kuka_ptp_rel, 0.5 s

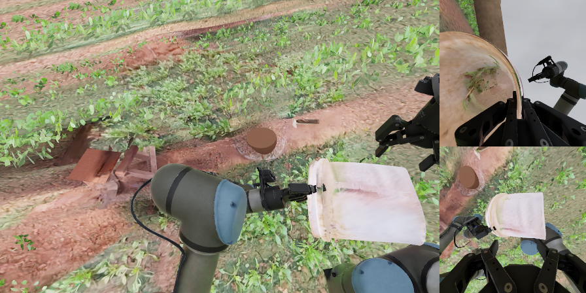R joints -82 -58 -95 -121 102 38, 218 -380 442, -7 17 -98, -51 -85 -11, 87. L joints -123 -135 -108 104 32 -121, 246 -253 288, -10 -92 37, -5 37 93, 8. Camera -6 8 909, 60 2 -80, -12 -99 -12

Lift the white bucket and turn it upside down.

R: PTP_REL {A1 11.08, A2 1.25, A3 -3.80, A4 4.96, A5 0.34, A6 11.33}
R: GRIP(87.4)
L: PTP_REL {A1 10.70, A2 -0.39, A3 1.61, A4 27.51, A5 -4.02, A6 -32.32}
L: GRIP(0.4)
